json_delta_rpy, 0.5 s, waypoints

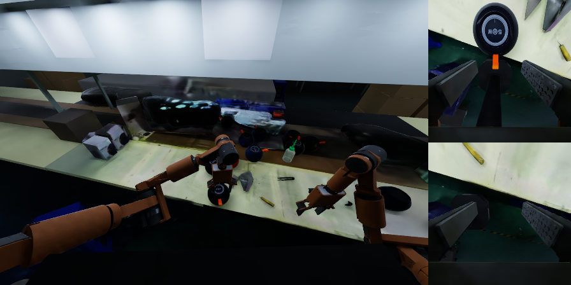R 304 -394 167, 2 0 -100, 2 -100 0, 73. L 422 -32 161, 0 -1 -100, 7 -100 1, 71. Base. Camera 53 -2 789, 77 0 -64, -2 -100 -3

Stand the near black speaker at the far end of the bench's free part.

{"right": {"position": {"x": -0.2, "y": -0.1, "z": 0.1}, "rotation": {"roll": 0.1, "pitch": 0.0, "yaw": 0.0}}, "left": {"position": {"x": -6.3, "y": 2.8, "z": -72.9}, "rotation": {"roll": -0.3, "pitch": -0.3, "yaw": -0.4}}}
